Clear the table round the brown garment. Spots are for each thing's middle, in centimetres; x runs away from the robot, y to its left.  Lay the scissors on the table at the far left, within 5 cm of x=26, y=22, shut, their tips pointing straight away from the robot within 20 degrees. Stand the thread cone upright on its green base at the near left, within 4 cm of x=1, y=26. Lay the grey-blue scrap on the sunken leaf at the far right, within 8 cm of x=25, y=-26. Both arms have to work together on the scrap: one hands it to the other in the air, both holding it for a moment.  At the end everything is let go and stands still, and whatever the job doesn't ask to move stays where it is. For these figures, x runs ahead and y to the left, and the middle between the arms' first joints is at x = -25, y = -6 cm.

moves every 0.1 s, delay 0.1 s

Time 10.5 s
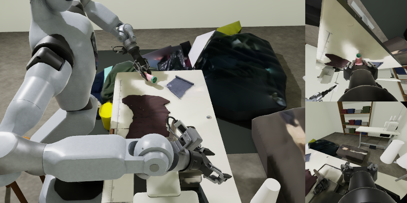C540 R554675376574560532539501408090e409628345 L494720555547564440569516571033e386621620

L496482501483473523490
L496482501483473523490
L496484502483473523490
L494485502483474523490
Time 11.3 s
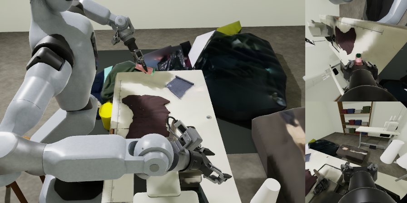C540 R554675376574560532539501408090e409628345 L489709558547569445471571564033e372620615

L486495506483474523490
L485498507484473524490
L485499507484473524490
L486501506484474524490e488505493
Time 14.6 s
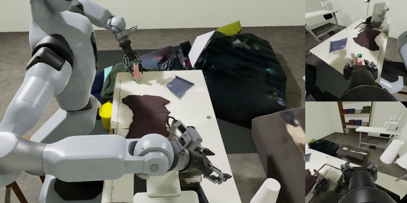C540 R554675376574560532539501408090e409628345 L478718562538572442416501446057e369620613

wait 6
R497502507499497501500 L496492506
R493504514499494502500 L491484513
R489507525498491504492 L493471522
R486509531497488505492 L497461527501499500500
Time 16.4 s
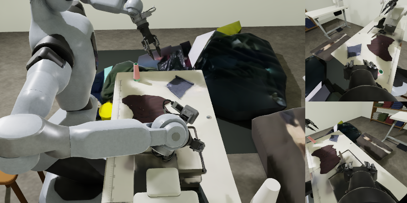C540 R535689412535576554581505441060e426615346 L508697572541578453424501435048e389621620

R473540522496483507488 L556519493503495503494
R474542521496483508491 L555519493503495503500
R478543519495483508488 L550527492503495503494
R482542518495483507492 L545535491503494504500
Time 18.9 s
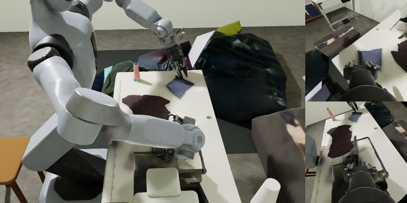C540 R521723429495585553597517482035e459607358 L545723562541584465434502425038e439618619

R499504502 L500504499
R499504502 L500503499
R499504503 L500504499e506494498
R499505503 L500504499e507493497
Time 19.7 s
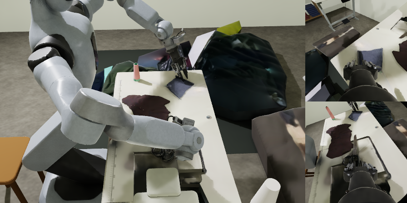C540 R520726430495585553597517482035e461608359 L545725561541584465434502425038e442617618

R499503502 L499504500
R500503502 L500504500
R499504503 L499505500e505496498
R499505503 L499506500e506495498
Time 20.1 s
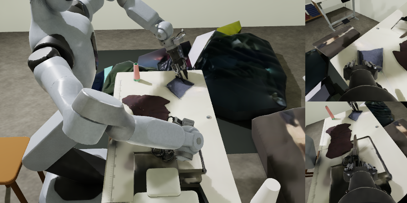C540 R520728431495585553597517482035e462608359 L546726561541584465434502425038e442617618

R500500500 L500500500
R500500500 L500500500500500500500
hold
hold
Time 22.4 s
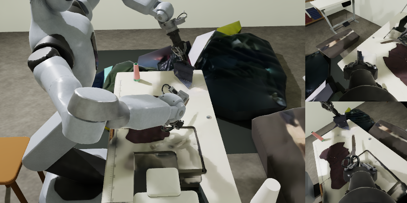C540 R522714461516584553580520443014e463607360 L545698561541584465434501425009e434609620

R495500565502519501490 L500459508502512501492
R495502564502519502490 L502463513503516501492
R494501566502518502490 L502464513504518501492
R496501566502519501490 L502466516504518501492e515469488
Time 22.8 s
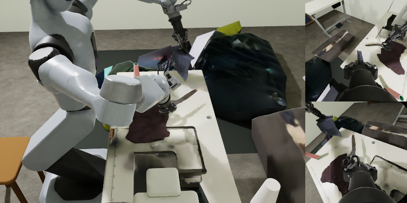C540 R522715486530583547558523422014e479609374 L543683564531586460420501440009e435602618

R496501567503519501490 L502466516504519501492e517468486
R496501567503519502490 L501471519505516501492
R499501566503520502490 L502475516503514501492
R500500566503521501490 L502483510502509501492
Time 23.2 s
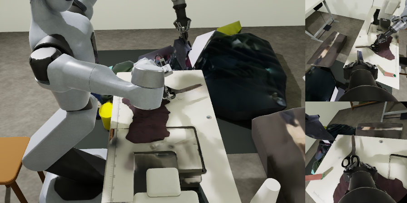C540 R521716511541583538532526409014e496617399 L542671569517589458407501464009e440593614

R500502566503521501490 L504490507502504500492
R500507563502515501490 L501495503
R501512559502510501490 L501497501
R503514544501506500490e497532542 L501498500
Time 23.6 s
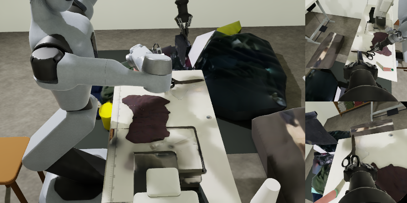C540 R520719536548583529509529405014e502628428 L543668571514590459405501470009e443590612

R502514532e487567517 L501498500e501492497
R500514517 L501498500e501491496
R496515510502501503490 L501498501
R500505505
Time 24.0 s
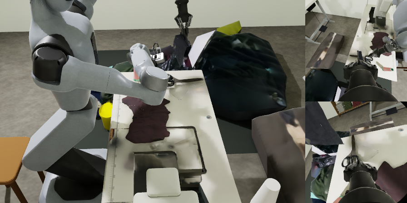C540 R521725546549582528506529404014e499647437 L543668571514590459405501470009e443588611

R501500503
R501497503
R501498502
R501498502
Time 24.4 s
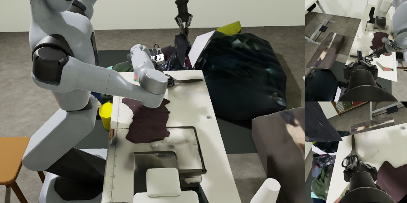C540 R521726547549583528506529404014e498649437 L543668571514590459405501470009e443588611

R501498502
R501498502
hold
hold
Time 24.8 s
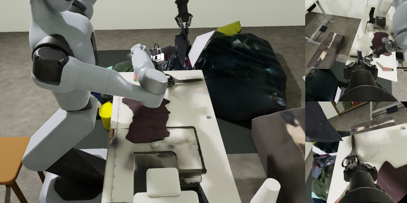C540 R521726547549582528506529405014e498649437 L543667571514590459405501470009e443588611

hold
hold
hold
hold
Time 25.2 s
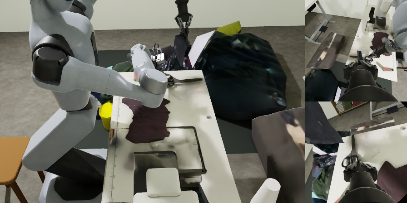C540 R521725547549582528506530405014e498649437 L543667571514590459405502470009e443588611

hold
hold
hold
hold
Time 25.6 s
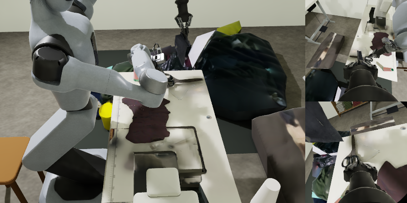C540 R521725547549582528506530405014e498649437 L543667571514590459405502470009e443588611

hold
hold
hold
hold
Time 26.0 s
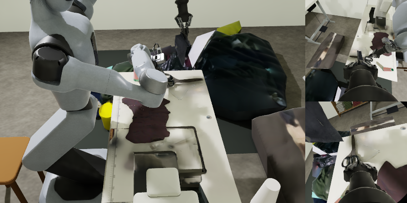C540 R521725548549582529506530405014e498649437 L543667571514590459405502470009e443588611

hold
hold
hold
hold
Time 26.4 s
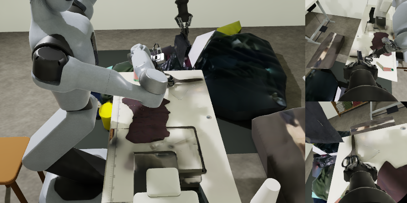C540 R521725548549582529506530405014e498649437 L543667571514590459405502470009e443588611

hold
hold
hold
hold
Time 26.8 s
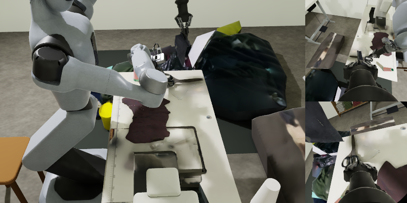C540 R521725548549582529506530405014e498649437 L543667571514590459405502470009e443588611

hold
hold
hold
hold
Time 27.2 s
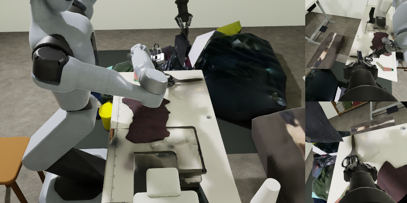C540 R521725548549582529506530405014e498649437 L543667571514590459405502470009e443588611

hold
hold
hold
hold
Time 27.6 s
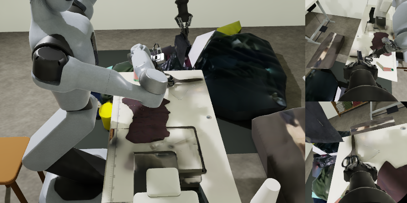C540 R521725548549582529506530405014e498649437 L543667571514590459405502470009e443588611

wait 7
R500500500500500500515
R500500500500500500515
R500500500500500500513
hold
hold
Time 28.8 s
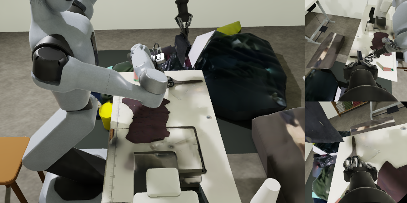C540 R521725548549582529506530405027e498649437 L543667571514590459405502470009e443588611

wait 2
R494491496
R489482492
R488466488501494498500e511462485
R489457485501487496500e513448474
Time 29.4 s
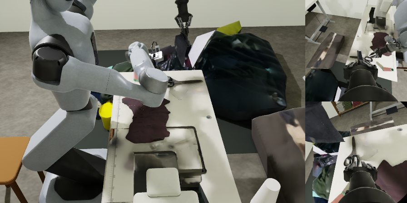C540 R518721546548582529507530405028e499645434 L543667571514590459405502470009e443588611

R499450479500478491500 L499501491500502500492
R500451478501470489500 L497502481500504500492
R504450475501469488500 L494504471500507500492
R503450475501469489500e484451436 L493505467500508501492e509492492
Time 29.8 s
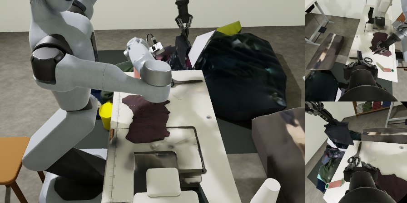C540 R517701539545576547543528414028e501626416 L542668567513590459404502473009e444587610

R504451476501469489500e478455439 L493506465500508501492e510491491
R508453475501470488500 L493506467500508500492
R512456476501470489500 L492506467500508500492
R517457476501471489500 L493506466500507501492
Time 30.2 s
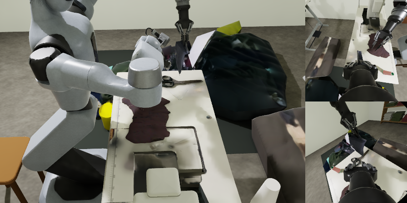C540 R517681531528569567582519446028e493610393 L540670554509590457401502484009e448585607

R531458476501472489500e479466479 L493505465500508501492
R538458477502471489500e487462494 L493506466500508500492
R542470481501474489500 L493505468500507500492
R542482487500478491500 L493505471500506501492
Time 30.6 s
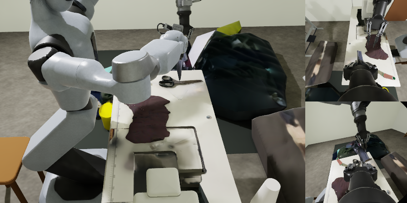C540 R525665523506564577599506486028e486600385 L538671540504590457400502494009e452583604

R532503504500490495500 L495503481500504501492
R523517517e515501526 L496503489500503500492
R508523518e513503522 L498502495
R504518514 L498501497
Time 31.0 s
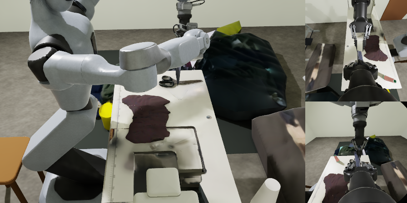C540 R536666526500563577600500501028e490598393 L537672534502590457400502499009e455582602

R502513512
R500512512
R500507507500500501472
R500503502500500501472
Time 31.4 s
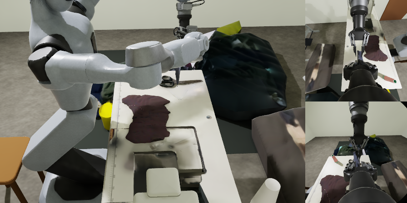C540 R536671531500564577600500500023e493600398 L537672533502590456400502499009e455582602

R500501499500500500482
R499501500500500500491
R499501500500500500491
R499501500500500501491
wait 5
L501500501500500500514
L501499501500500500513
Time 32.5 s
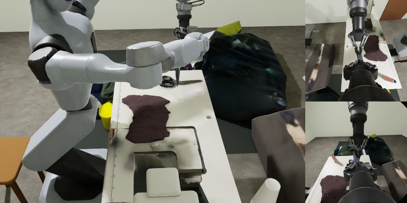C540 R537672531499564577600501500009e493600399 L536672533502590456400502500009e455582602

R500501496494501500491 L501487506500500500514
R502502492489503500491 L499476511499500500507
R504499489482505499491 L502465517499500499508
R504502484476507500491e494450537 L501461519500500500506
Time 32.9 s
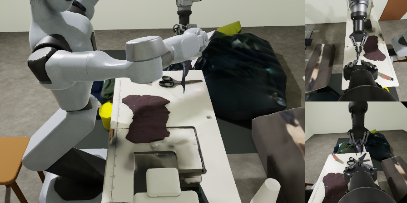C540 R536674528500573569600502497009e493595402 L536666536501590456400501500024e453581602

R505500481474508500491e490445546 L502469514500499500506
R509502474472510499491 L502479510
R510504470484518500491 L500491505
R512504466495525498491e476463505 L501496502
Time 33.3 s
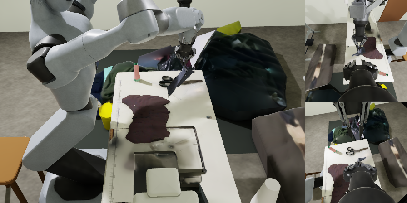C540 R536675521505591540598502482009e489575418 L537656541501590456400501499029e450578602

R509510456498528499491e479475487 Le499491495
R504510458498527499491 Le499490494
R503509458499527499491
R503509459500527500491e483483492
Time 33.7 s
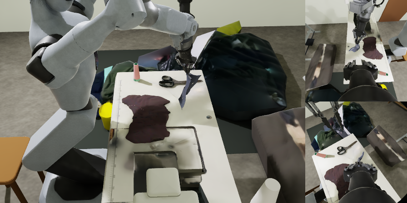C540 R540679505521592532583501444009e481565417 L537656541501590456400501499030e450576601

R503509459500527500491e484484495
R505509458498528499491
R502510460499528500491
R502511461499527499491e505517468 Le499490494
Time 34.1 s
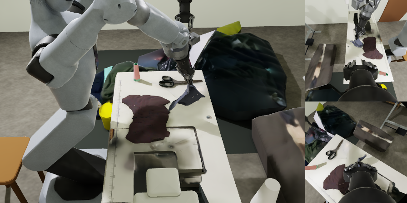C540 R541683489531593521554501416009e477563411 L537656542501590456400501499030e450576601

R501513461499527499491e524566427 Le499490494
R496517468502527501491
R493520470504519499491
R493522468503511495491e495544458
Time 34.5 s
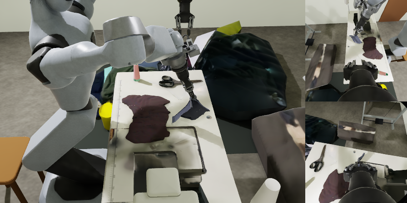C540 R543689472539592506518499402009e482582391 L537655541501590456400501499030e450574600

R493525462500508493491e489534463
R490530462501508493491
R489530462501507493491 Le499491494
R487533462500507494491 Le499490493
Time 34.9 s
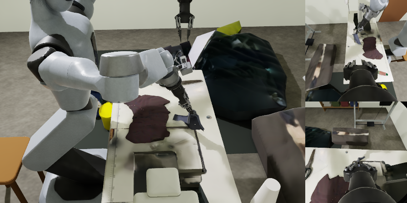C540 R541699457550587502505499400009e478596377 L537656541501590456400501499030e450574600

R487533463500507493491
R487533463500507493491
R486534462500507494491
R487533462500507494491
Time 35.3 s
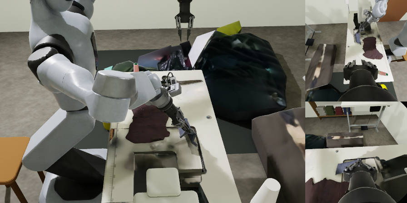C540 R538711442559580497495500400009e473603369 L537655541501590456400501499030e450572598

R487529466500506495491
R487524470500504495491
R488518473499502495491 Le499492494
R485518473499501496491 Le499492494
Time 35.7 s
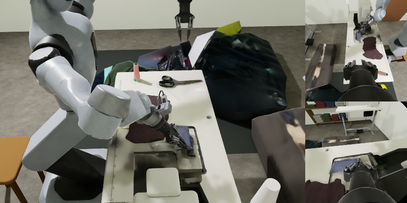C540 R534721430566575493489501401009e468610363 L537656541501590456400501499030e450572598

R489513480500500497491e484511487
R490511483500501498491
R496505491
R497502496
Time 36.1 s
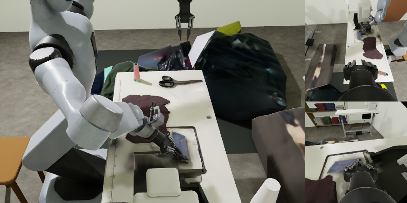C540 R530726422569572492489501401009e463613359 L537655541501590456400501499030e450570597

R500499499
hold
hold
hold
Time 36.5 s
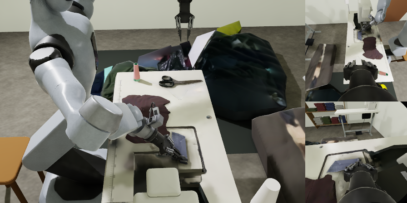C540 R530726422569572492488501401009e463614359 L537656541501590456400501499030e450570597

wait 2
R501500500500500500521
R501500500500500500521
R501500500500500500518
R501500500500500500506
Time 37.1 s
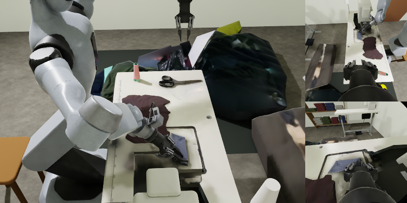C540 R530726422569572492488501401026e463614359 L537656541501590456400501499030e450570596

hold
hold
hold
hold
R495492501
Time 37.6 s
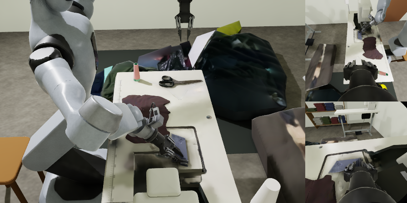C540 R530726422569572492488501401029e462613359 L537656541501590456400501499030e450570596

R491484502
R485477502
R483473502
R480467503
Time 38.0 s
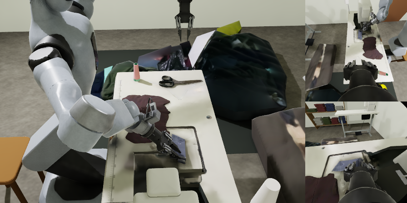C540 R526719422569572492488500401029e458611356 L537656541501590456400501499030e450570596

R478462504
R480466505
R483471504
R489481502
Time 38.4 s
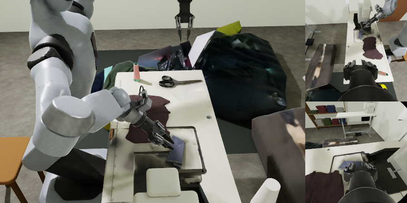C540 R519706423569572492488500401029e447609351 L537656541501590456400501499030e450570596

R493489502
R496496501
R498499500
hold
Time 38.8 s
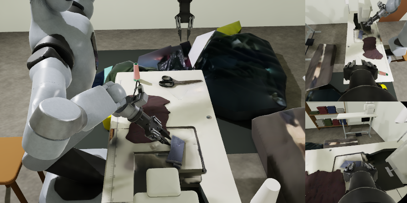C540 R516702424569572492488501401029e441609349 L537656541501590456400501499030e450570596

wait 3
R503502502499492502500
R507504504499485504500
R514507502498476505500
R518510503498469507500
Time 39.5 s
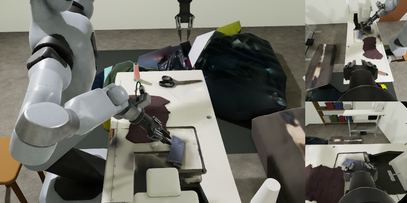C540 R518703426566575504507499400029e434611347 L537656541501590456400501499030e450570596

R519513499498466508500
R521513498497463508500
R520516496496463509500
R521517497496461509500e563452522
